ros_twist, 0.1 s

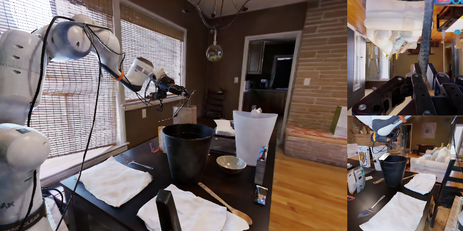R 674 -55 453, 20 -89 -40, 98 22 0, 15. Camera 7 -598 541, 70 68 -22, 70 -72 1

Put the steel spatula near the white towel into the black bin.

twist: {linear: {x: 0.047, y: -0.173, z: -0.170}, angular: {x: -0.25, y: -0.09, z: -0.02}}
gripper: {position: 0.000}
